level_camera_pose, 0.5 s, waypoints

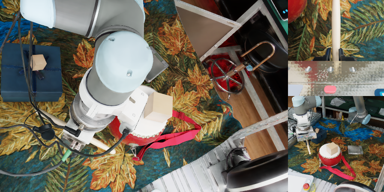R 101 658 210, 0 100 0, -39 0 -92, 15. Camera 761, 36 83 43, 92 -40 0
R525665302500600500461500408015

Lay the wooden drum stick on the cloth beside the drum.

R525672302500600500461500408000
